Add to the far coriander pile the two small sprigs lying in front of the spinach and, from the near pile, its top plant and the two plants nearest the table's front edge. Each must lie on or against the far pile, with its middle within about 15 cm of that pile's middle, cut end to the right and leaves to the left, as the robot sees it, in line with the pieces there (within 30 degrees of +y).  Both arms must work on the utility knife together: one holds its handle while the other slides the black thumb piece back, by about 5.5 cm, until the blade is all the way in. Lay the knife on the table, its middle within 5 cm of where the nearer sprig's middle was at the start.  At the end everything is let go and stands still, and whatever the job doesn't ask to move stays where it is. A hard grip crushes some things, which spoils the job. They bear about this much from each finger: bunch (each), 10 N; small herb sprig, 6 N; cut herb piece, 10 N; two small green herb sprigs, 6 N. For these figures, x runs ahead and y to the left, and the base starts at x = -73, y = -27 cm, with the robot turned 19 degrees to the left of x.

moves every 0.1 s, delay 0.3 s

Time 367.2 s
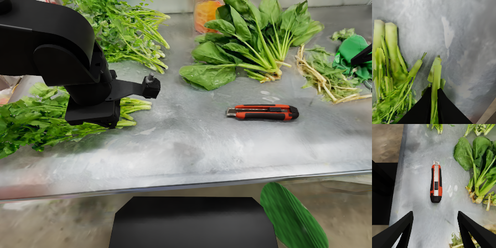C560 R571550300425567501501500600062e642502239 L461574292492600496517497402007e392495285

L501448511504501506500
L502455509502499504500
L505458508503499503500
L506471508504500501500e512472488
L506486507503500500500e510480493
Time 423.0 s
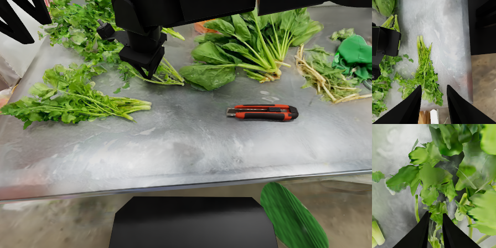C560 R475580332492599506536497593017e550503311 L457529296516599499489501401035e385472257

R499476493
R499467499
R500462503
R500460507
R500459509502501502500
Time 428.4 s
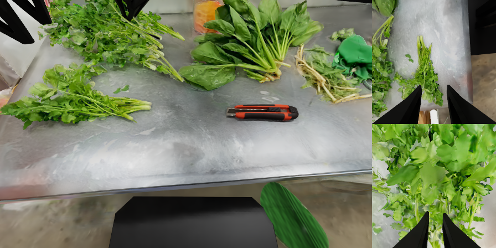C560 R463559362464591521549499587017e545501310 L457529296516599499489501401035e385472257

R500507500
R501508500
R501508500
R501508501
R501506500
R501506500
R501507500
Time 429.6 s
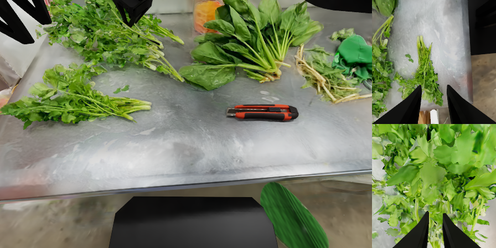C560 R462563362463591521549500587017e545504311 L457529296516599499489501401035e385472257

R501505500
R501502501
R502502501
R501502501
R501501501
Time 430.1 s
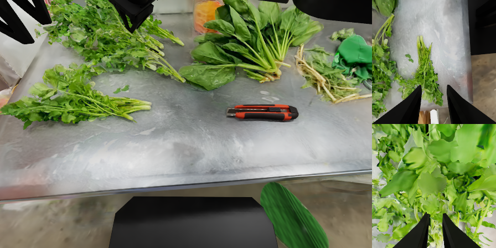C560 R463566362464591521548499588017e545506311 L457529296516599499489501401035e385472257

R502501501
R501501501
R501501501
R501501501
hold
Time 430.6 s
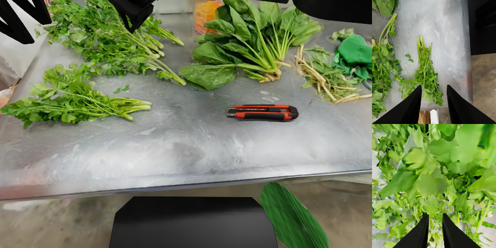C560 R463566362464591521548499588017e545506311 L457529296516599499489501401035e385472257

hold
R501501500500500500510
R500501500500500500510
R501501500500500500507
hold
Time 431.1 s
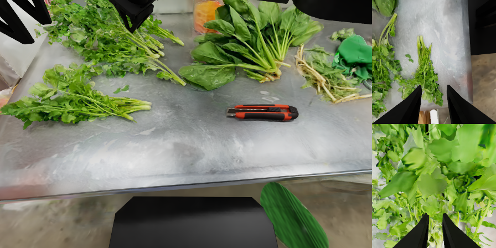C560 R463566362464591521549499587019e545506311 L457529296516599499489501401035e385472257

R501496500
R501491499
R502484498
R501477497
R504468495
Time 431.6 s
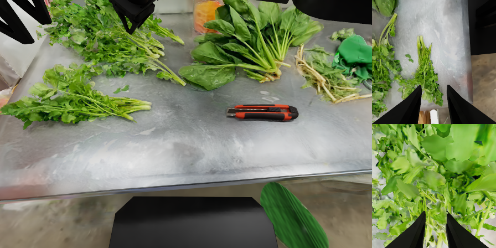C560 R463566362464591521549499587027e545506311 L457529296516599499489501401035e385472257

R507464492e517486499
R514473482498501497500e521487499
R518484472495503494500
R519491465495502492509
R519494463495501492509
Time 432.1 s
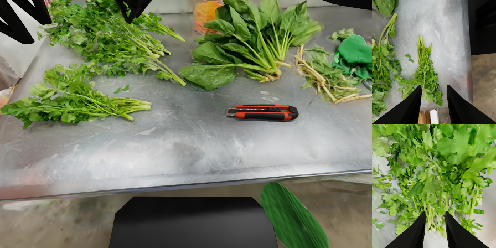C560 R465558360465592520550500587027e548503311 L457529296516599499489501401035e385472257

R519497466495501492506
R520500468495501491500
R522502467494502490500
R518501473495502492500e505479494
R514507478497500495500e504482494
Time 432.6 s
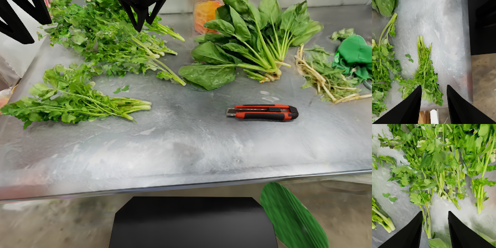C560 R475556346481597513558501581035e556497310 L457529296516599499489501401035e385472257

R514509485500500496500
R514512483498500497500
R510508488498500498500
R507509490497500498500e499492497
R506511491497500498500e497492497
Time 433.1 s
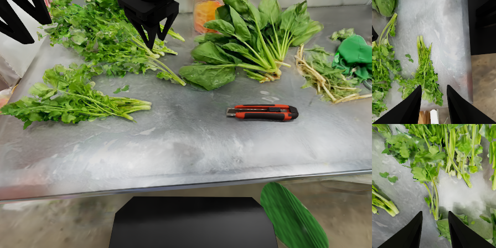C560 R482559336491599508561499579035e558492309 L457529296516599499489501401035e385472257

R507507494500499497500
R503502493
R503503492499499499500
R504504492
R504506493499500498500e498493498
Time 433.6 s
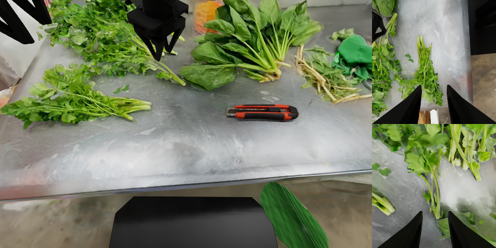C560 R485565333494600505563500578035e558492308 L457529296516599499489501401035e385472257

R504506493e497493497
R504501496
R501496496
R500496496
R500497496
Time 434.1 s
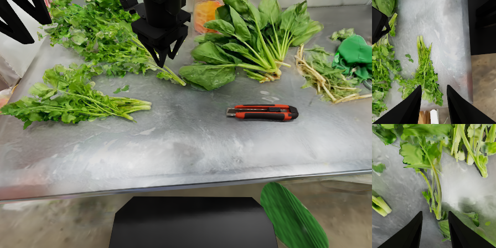C560 R487568332496600504563500577035e558491308 L457529296516599499489501401035e385472257

R500497496
R500497496
R500497498
R500499498
hold
hold
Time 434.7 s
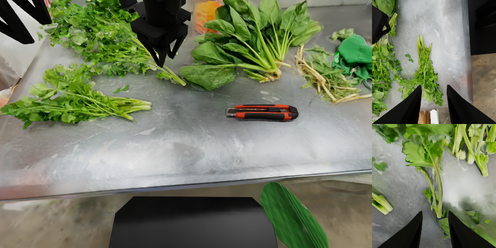C560 R487567331496600504563499578035e558490308 L457529296516599499489501401035e385472257

hold
hold
R502507500501498499500
R503513498502495498500
R505518497502493496500
R504520496502492496500
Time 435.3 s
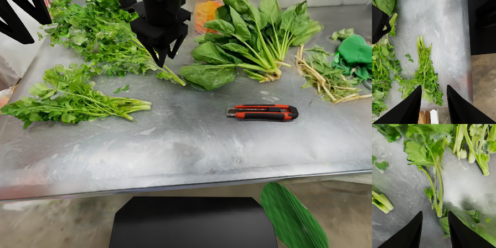C560 R487567331496600504562499578035e558490308 L457529296516599499489501401035e385472257

R501515497501495498500
R499515495500496499500
R499516496500496499500
R499514496500497498500
R498513496
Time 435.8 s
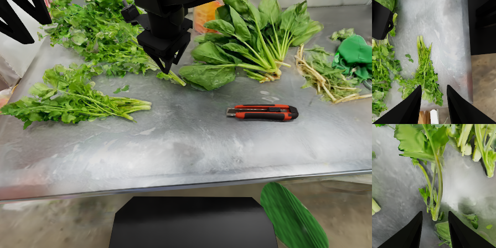C560 R490572330500600507556494582035e557491308 L457529296516599499489501401035e385472257

R498512496
R499513496
R499514496
R499514498
R499513497
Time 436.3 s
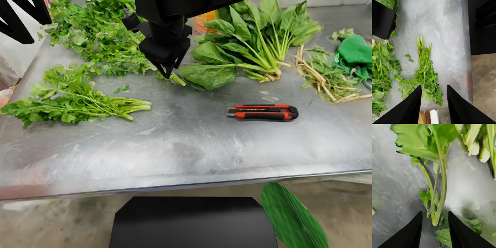C560 R490575330501600508554493584036e557492308 L457529296516599499489501401035e385472257

R499510497
R499508498
R498507498500499500475
R498507498500499500475
R498507498500499500486
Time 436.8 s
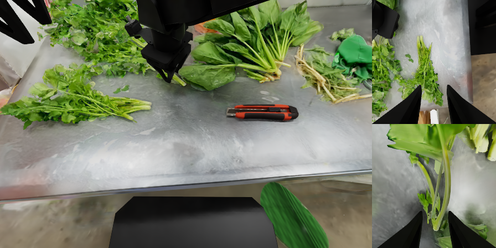C560 R490578330501600507554493584036e556494309 L457529296516599499489501401035e385472257

R498506498
R498505497
R498503498
R499503498
R499503498
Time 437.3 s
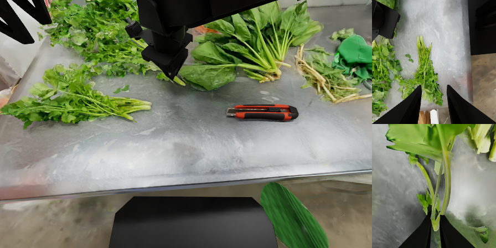C560 R490579330501600508554493584011e556495309 L457529296516599499489501401035e385472257

R499502498
R499502498
R499502498
R499502498
R499502498
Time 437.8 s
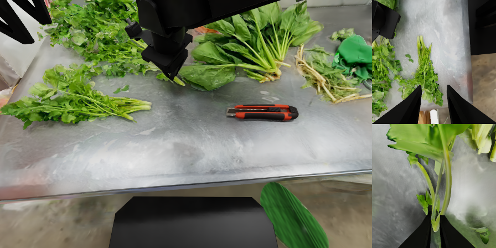C560 R490579330501600508554493584011e556495309 L457529296516599499489501401035e385472257

R499502498
R499501498499500500513
R499500498499500500513
R500498500498499501508
R501497503497499501500
R502499506497501501500
R503500508496502501500
R504501508497503501500
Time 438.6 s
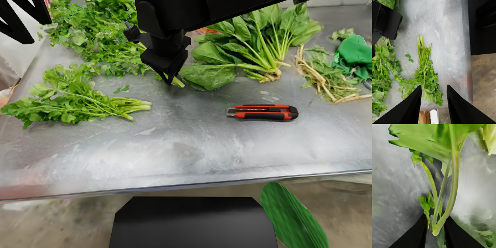C560 R489580328501600506551495586022e556496310 L457529296516599499489501401035e385472257

R504501508499504501500
R503502507500503501500
R503502507500503501500
R503501507500503501500
R503501507500503501500
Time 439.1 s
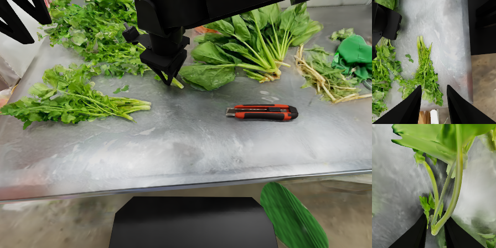C560 R489580328501600502549498587023e556496310 L457529296516599499489501401035e385472257

R504501507500503501488
R504501507500503501488
R505501508500504500492
R505501508501503500500
R505501508501503500500
R505501508500503500500
R505501508500503500500
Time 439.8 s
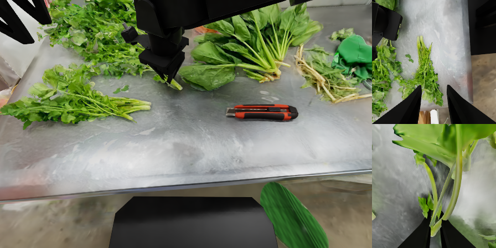C560 R488580327499600502549499587012e556497310 L457529296516599499489501401035e385472257

R505501508501503500500
R505501508501503500500
R505501508500503500500
R505501508500503500500
R505501508501503500500
R505501508501503500500
R505501508500503500500
R504499506500503500500
R504497505501503500500
R503496503501503500500
R503494500
R502489499
R501484499500500501500
R501475499501500503500
R501464502502501505500
R502457506504501506500
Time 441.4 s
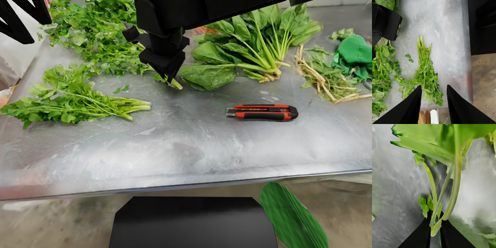C560 R488580328500600502552498586011e556497310 L457529296516599499489501401035e385472257

R502456507504501506500
R500456507504501505500
R498454510504501505500
R497454511504501505500
R498455514505502506500
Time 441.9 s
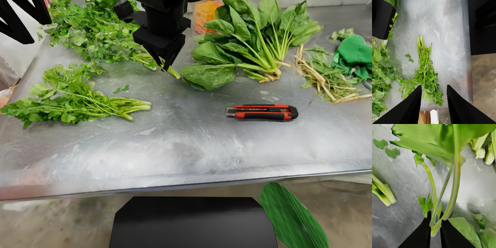C560 R487567327492600504551501586011e561490308 L457529296516599499489500401035e385472257

R501469513503503504500
R504481511502503502500
R504489508
R504490507
R504490507
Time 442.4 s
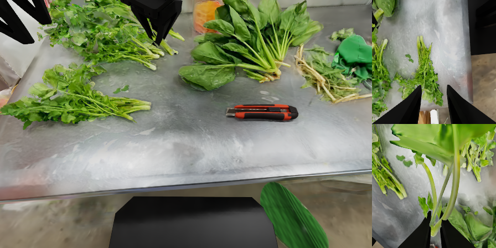C560 R485554328486599507550501587011e564484305 L457529296516599499489500401035e385472257

R504490507
R503491506
R502494503
R501498501
hold
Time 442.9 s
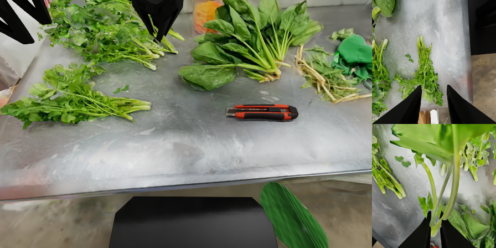C560 R485552329486599508551500586011e564483305 L457529296516599499489500401035e385472257

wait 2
R493502509501499501500
R487504518501497501500
R481509528501497502500
R476517530502496502500
R482518519501497501500
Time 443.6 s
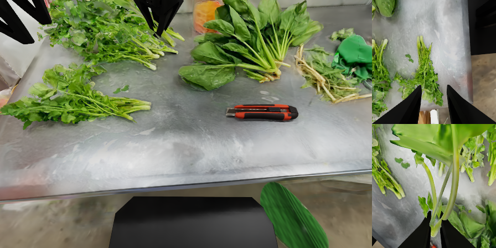C560 R485550332484598508550501587011e564483304 L457529296516599499489500401035e385472257

R487520514
R489524513501498500500
R490534509
R494539503
R496527499
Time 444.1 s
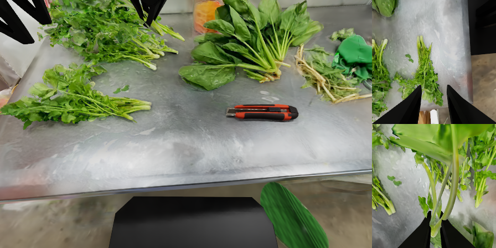C560 R479552342480597510546500589011e558487307 L457529296516599499489501401035e385472257

R496521498500498499500
R494521498
R496520497
R496521495
R496519497
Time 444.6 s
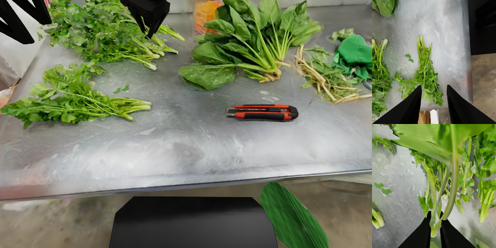C560 R477562346479597511546500589011e555493309 L457529296516599499489501401035e385472257

R496520496
R496521495e497518504
R496518495e497517504
R494517493
R496514496
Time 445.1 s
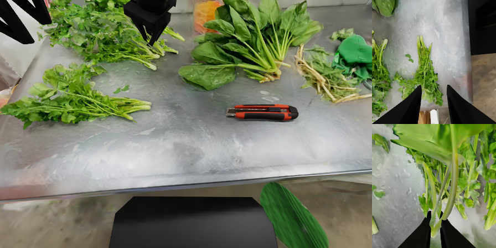C560 R477567347480597511546499589011e555496310 L457529296516599499489501401035e385472257

R496514497
R496514497
R496512496
R496509496
R496509496
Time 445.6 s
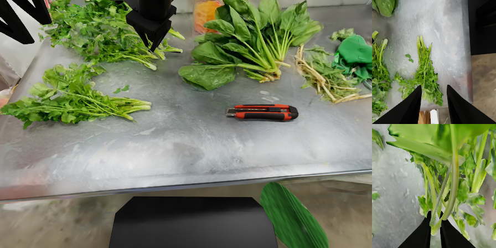C560 R477571346479597510545500589011e555500311 L457529296516599499489501401035e385472257

R496509496
R496509496
R496507496
R498505498
R499502499
R500502500
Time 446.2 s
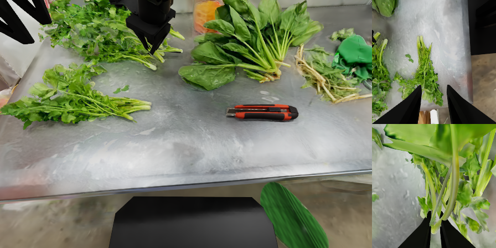C560 R476572345480597510545500590011e554501311 L457529296516599499489501401035e385472257

hold
hold
hold
hold
hold
R500501500500499500511
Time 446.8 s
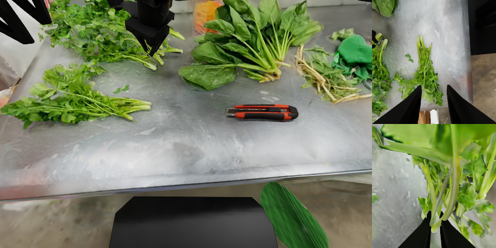C560 R476573345480597510544500590011e554501311 L457529296516599499489500401035e385472257

R500501500500499500511
R500500501500500500508
hold
R501496500
R502491499
R502486499
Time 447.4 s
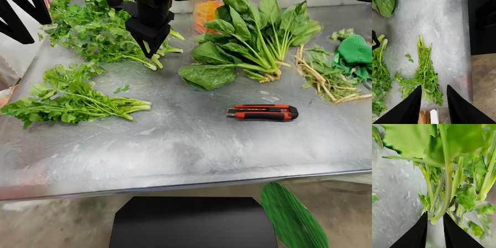C560 R476573345480597510544500590022e554501311 L457529296516599499489500401035e385472257

R503482500
R503472499
R504465497
R506461499e515483495
R508461500e515483495
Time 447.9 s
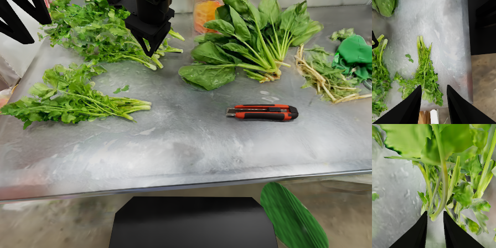C560 R476571345481598510544499590022e554500311 L457529296516599499489500401035e385472257

R507460501503500506500
R508457501505499510500
R510451503506499514500
R511449504506499516500
R509452502506498515500
